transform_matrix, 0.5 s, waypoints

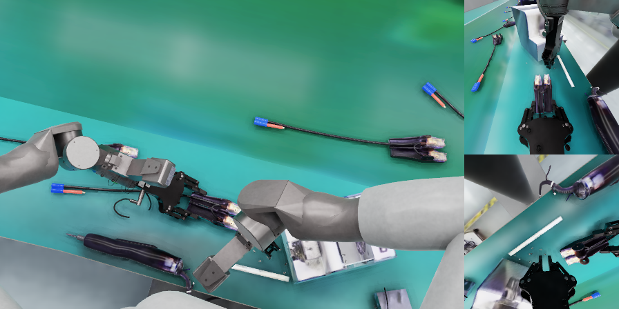R 258 -30 25, -1 -1 -100, 58 82 -1, 14. L 302 111 17, -7 -84 -54, -100 9 0, 45. Camera 108 -16 1061, 29 7 -95, 25 -97 0
right matrix: -0.816 0.578 -0.007 0.258 0.578 0.816 -0.006 -0.030 0.002 -0.009 -1.000 0.025; gripper: 0.014
left matrix: -0.044 -0.996 -0.074 0.302 -0.543 0.086 -0.836 0.111 0.839 0.004 -0.544 0.017; gripper: 0.045

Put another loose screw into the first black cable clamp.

right matrix: -0.815 0.579 -0.006 0.260 0.579 0.815 -0.005 -0.029 0.002 -0.007 -1.000 0.007
left matrix: -0.046 -0.996 -0.073 0.302 -0.543 0.086 -0.836 0.111 0.839 0.001 -0.545 0.017; gripper: 0.028
